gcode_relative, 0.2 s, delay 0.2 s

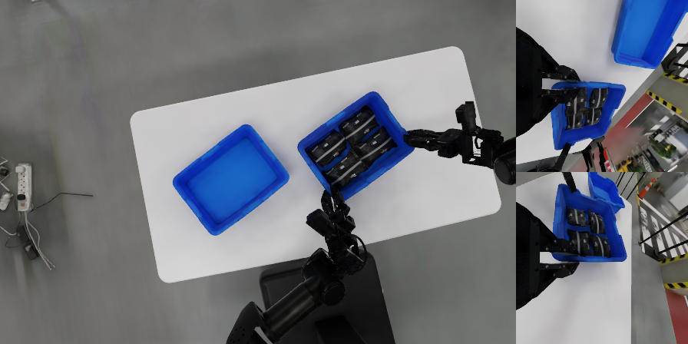R 551 -303 96, 39 51 -77, 38 -85 -37, 18. L 428 -17 95, 69 -14 -71, 35 -80 49, 18. Camera 459 209 1233, 7 -1 -100, -21 -98 0

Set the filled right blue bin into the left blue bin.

T1 G91 G1 X-0.2 Y0.4 Z-4.4 A0.0 B0.0 C0.0 S0.0
T2 G91 G1 X0.8 Y0.6 Z-4.1 A0.0 B0.0 C0.0 S0.0
